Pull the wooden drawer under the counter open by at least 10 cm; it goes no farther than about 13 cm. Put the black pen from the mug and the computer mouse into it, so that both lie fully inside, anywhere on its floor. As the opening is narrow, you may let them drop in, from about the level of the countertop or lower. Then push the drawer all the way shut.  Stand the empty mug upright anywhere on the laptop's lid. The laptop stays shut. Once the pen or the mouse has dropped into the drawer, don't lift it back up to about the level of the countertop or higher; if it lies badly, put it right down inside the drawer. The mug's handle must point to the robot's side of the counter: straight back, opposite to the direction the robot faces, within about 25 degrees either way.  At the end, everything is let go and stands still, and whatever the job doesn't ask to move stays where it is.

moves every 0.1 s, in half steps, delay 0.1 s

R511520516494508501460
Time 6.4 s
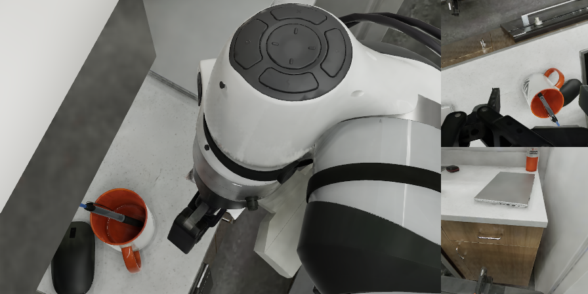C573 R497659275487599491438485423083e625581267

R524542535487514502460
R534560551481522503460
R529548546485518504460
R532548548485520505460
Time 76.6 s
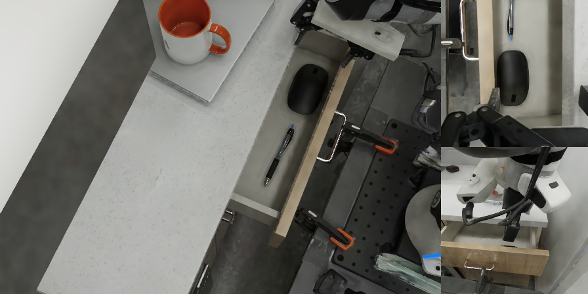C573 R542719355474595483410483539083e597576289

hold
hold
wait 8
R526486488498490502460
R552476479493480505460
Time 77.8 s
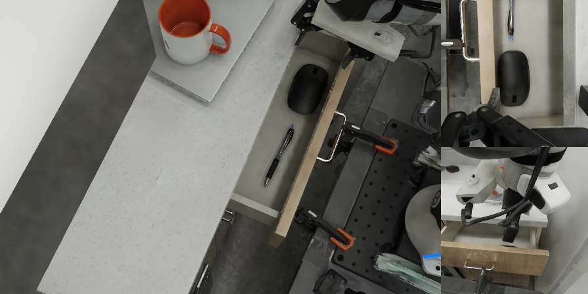C573 R543719354474595483410483540081e598576289

R565472475493476505460
R579478463491472507460
R584490450490470508460
R576500446491470507460
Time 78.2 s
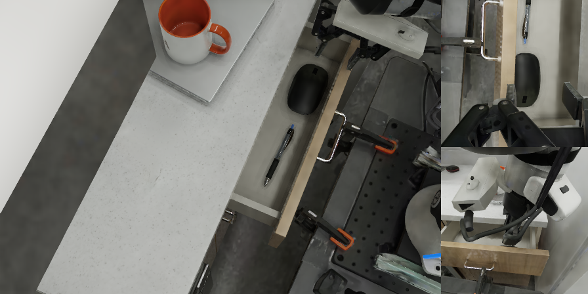C573 R549718352475594479408483534052e601575286

R577514442489470506460
R579524443489468506467
R572526450489470504476
R565544463486480500486
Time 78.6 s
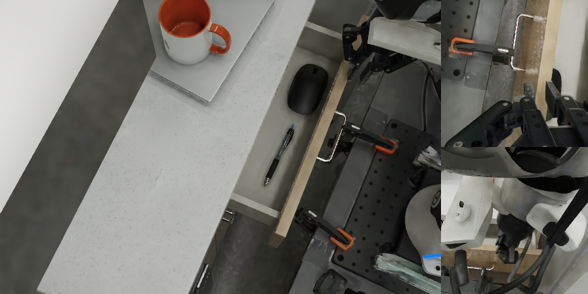C573 R558720344475592471405481523016e605576283

R557562473485490495495
R554578479483496491500
R544590493487500496500
R530598505491502503500
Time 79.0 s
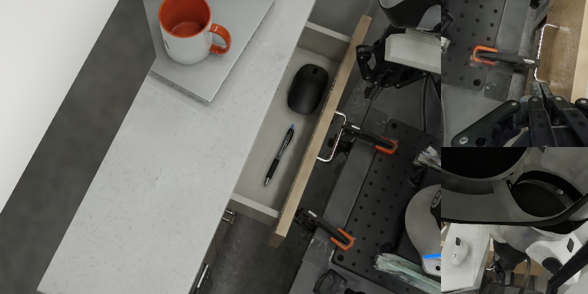C573 R566727338477590464403483520002e603576289

R515584517501504516500
R506568525510504526498
R498554532516504535498
R494544533521504540498
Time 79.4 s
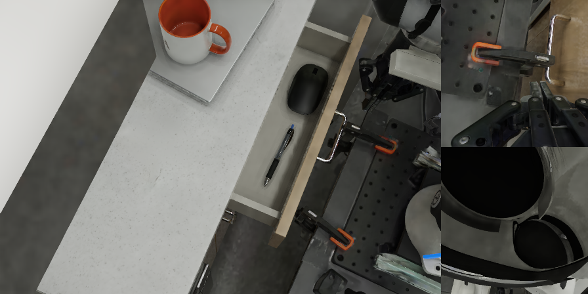C573 R567738337466588466407474524002e594578301

R492538537525504543498
R491538539525506543498
R487536540525506545498
R485536542524506547498
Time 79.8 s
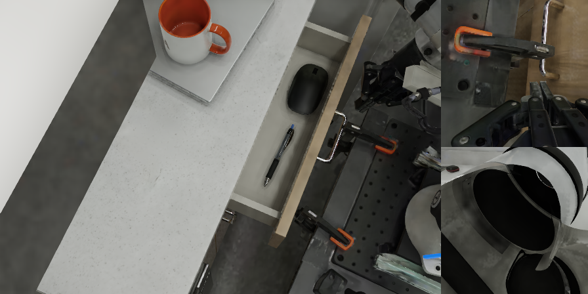C573 R565742339450583477414455525002e590580308

R479530541522502536498
R477524541520498526498
R469516539519494518498
R459510538520492514498
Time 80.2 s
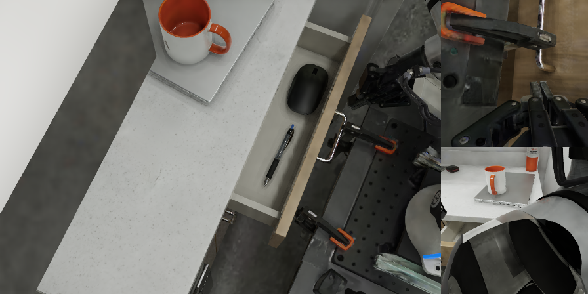C573 R562746343434574488425437521002e588584318

R440506544529490517498
R424504550537490521498
R431504545533490520498
R418502551537490523498
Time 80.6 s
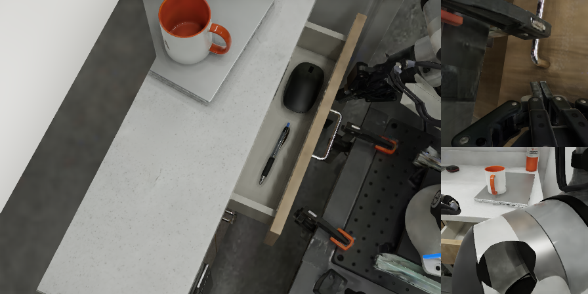C573 R556746346430572494428431513002e586586320

R409500555540488525498
R418500551535490522498
R418500553535490522498
R422500551535490520498
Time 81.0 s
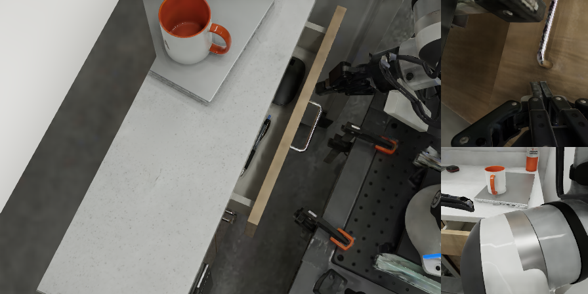C573 R546746351424565504435424498002e582589324

R425500548535492520498
R436500544529492517498
R442500541524494514498
R449500538518496511498
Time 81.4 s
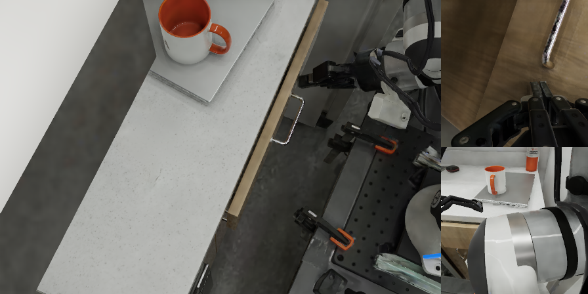C573 R538746354419558510441421486002e579591327

R453500535514498511498
R462500532510498510498
R466500531509498508498
R471500529509498508498
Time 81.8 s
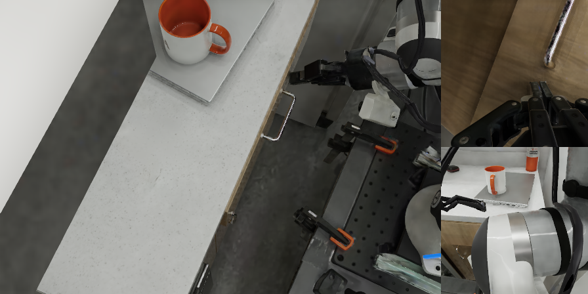C573 R534746356418556512443420483002e578593328

R471500527509498506498
R471500527509498506498
R471500527507498505498
R471498527507496505498
